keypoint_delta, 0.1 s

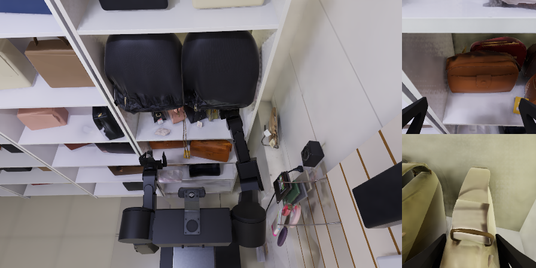R 110 994 795, -22 13 97, 97 -8 23, 53. L -290 1183 577, -3 34 94, 100 1 3, 99. Camera 1446, -2 86 51, 100 2 0

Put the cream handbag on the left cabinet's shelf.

R502489494539488511460493492 L500500500495500500504500500
